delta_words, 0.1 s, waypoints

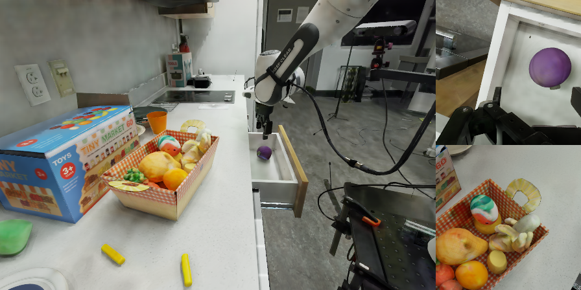R 189 390 867, 5 97 22, 18 21 -96, 79. Camera 546, -1 46 89, 100 2 0

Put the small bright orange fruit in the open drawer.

R right 10 up 100 near 20 tipnear 1 ccw 1 tipright 1 open 1
